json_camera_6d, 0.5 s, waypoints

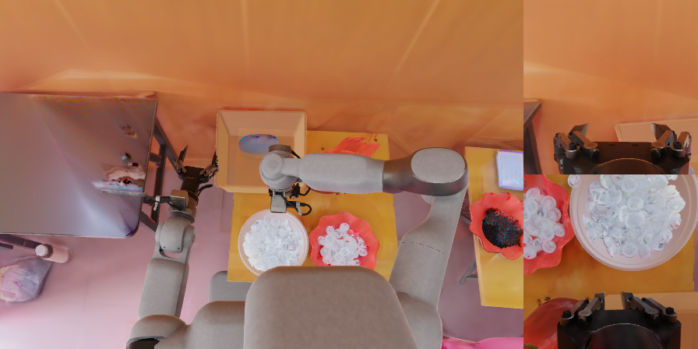R 80 75 1184, 13 29 95, -99 -3 15, 23. L -186 -80 1141, 14 -82 56, 99 13 -5, 88. Camera 1328, 0 -34 -94
{"right": {"position": [0.080, 0.075, 1.184], "rotation": [-0.075, 0.958, -0.278, -0.989, -0.035, 0.147], "gripper": 0.023}, "left": {"position": [-0.186, -0.080, 1.141], "rotation": [0.031, -0.564, -0.826, 0.990, 0.133, -0.053], "gripper": 0.088}}

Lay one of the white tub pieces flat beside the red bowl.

{"right": {"position": [0.086, 0.231, 1.197], "rotation": [-0.117, 0.975, -0.189, -0.963, -0.064, 0.264], "gripper": 0.023}, "left": {"position": [-0.186, -0.080, 1.141], "rotation": [0.031, -0.564, -0.826, 0.990, 0.133, -0.053], "gripper": 0.088}}
